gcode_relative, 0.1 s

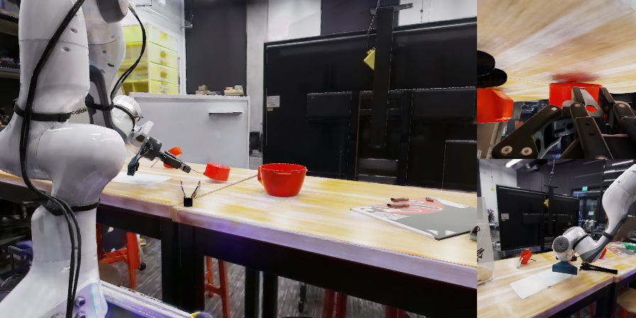R 526 91 46, 55 -65 -52, 76 64 1, 22. Camera -390 -576 243, 88 45 -14, 45 -89 1

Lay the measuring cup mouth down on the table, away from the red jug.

G91 G1 X-0.2 Y0.6 Z-2.3 A0.3 B0.1 C-0.1 S0.0
